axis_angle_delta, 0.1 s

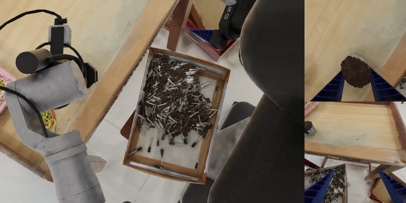R 234 -223 88, 79 11 -60, 15 -99 1, 103. L 423 36 23, 21 -33 -92, -84 -54 0, 49. Camera 158 128 901, 8 -14 -99, -86 -51 0

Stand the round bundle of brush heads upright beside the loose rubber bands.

left gripper: 1.5
